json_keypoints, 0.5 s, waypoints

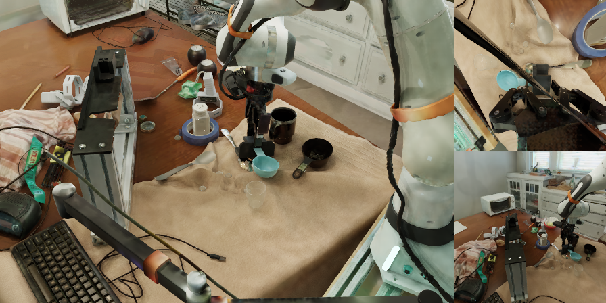R 487 -139 60, -12 28 -95, 76 -59 -27, 61. Camera -118 763 948, 46 -60 -65, -79 -61 0
{"arm": {"points": [501.1, -172.6, 173.8, 456.1, -114.6, 70.5, 518.2, -162.5, 48.7]}}

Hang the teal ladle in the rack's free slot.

{"arm": {"points": [498.6, -175.6, 167.1, 453.9, -118.8, 62.9, 517.0, -166.3, 42.0]}}
